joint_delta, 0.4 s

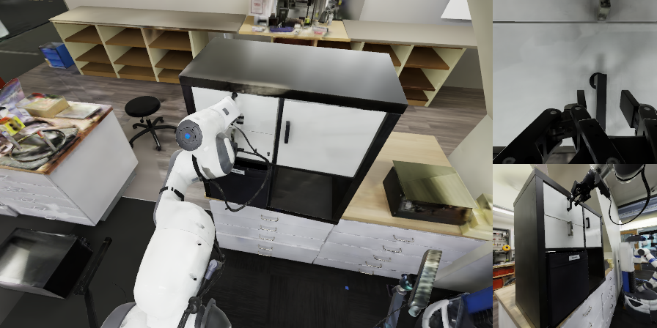R joints -12 -10 15 -108 -20 162 26, 698 43 668, 90 -10 -43, 11 99 0, 41. Camera 1 -118 1160, 68 10 -73, 15 -99 0

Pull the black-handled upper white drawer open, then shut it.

R494544507550483491508461
